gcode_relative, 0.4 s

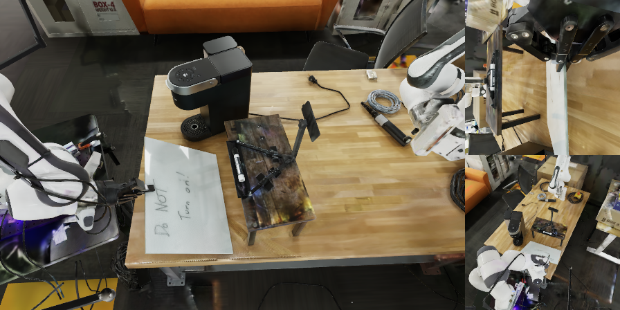R 339 -258 172, 79 9 -61, -61 16 -77, 6. Camera 423 -711 952, 22 50 -84, 92 -40 0

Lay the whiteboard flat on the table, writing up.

G91 G1 X-21.4 Y4.2 Z-51.9 A-0.8 B-2.8 C-0.1 S0.0
